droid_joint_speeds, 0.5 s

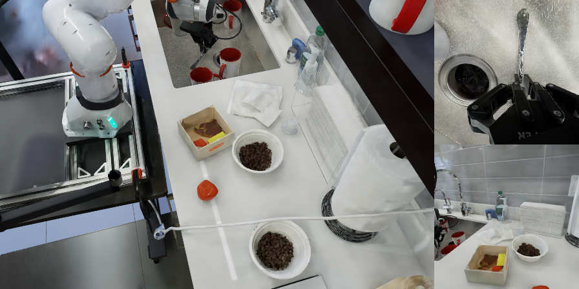R joints 27 58 17 -105 -34 155 18, 398 419 -152, -4 -4 -100, -76 65 1, 15. Camera 181 -791 942, 12 53 -84, 97 -22 0

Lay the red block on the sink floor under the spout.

[0.02, -0.01, -0.02, 0.00, -0.01, 0.01, 0.02, 0.80]
